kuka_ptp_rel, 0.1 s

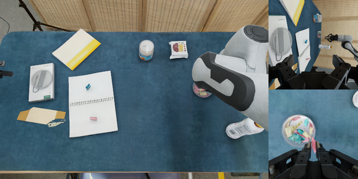R joints 5 15 -9 -126 4 139 33, 548 -292 124, -2 1 -100, -100 -7 2, 10. L joints 39 65 16 -55 -64 58 2, 551 536 158, 7 -96 -26, 2 -26 97, 85. Camera 234 -14 824, 37 3 -93, 7 -100 -1

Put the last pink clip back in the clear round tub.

R: PTP_REL {A1 -0.49, A2 1.49, A3 0.09, A4 1.35, A5 0.47, A6 0.05, A7 -0.16}
R: GRIP(0.0)
L: GRIP(84.8)
